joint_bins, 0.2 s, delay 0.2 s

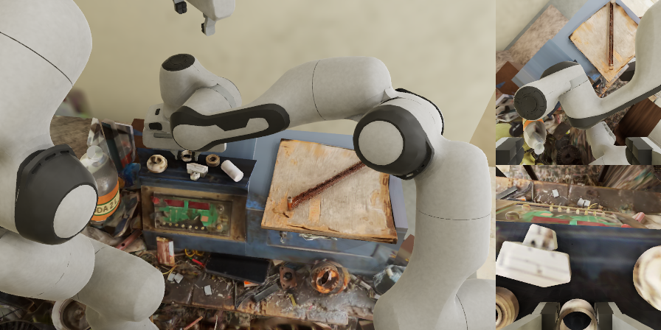R joints 15 33 48 -95 -28 119 -68, 391 241 295, 3 5 -100, -8 100 4, 27. L joints -16 -24 -5 -89 -2 64 70, 313 168 717, 0 0 -100, -73 -68 0, 78. Camera -385 -14 1090, 69 9 -72, 13 -99 0

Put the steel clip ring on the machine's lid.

128 128 128 128 128 128 128 74 128 128 128 128 128 128 128 255
